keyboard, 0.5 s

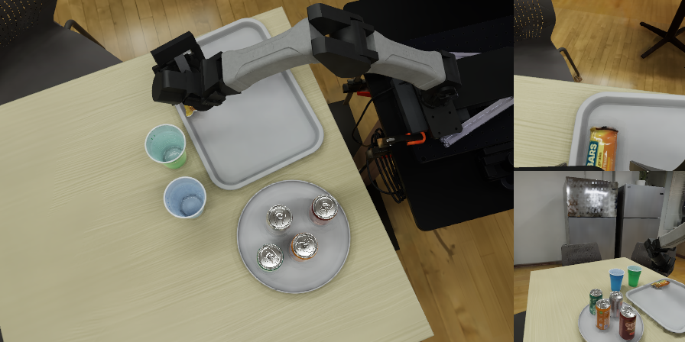R -180 1009 486, -42 59 69, 85 0 52, 63. Camera 1104, -1 97 25, 100 1 0

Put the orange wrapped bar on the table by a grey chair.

> w1
